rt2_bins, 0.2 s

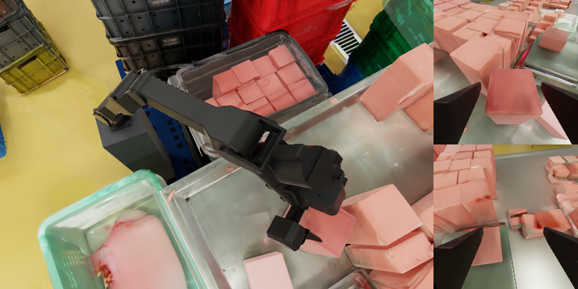R 357 -443 270, 76 0 -64, -1 -100 -2, 86. L 365 -43 227, 49 -66 -57, -80 -60 1, 86. Camera 162 -15 759, 11 31 -94, 93 -36 -1

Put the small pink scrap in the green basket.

0 128 128 128 128 128 128 0 126 132 135 126 128 128 1
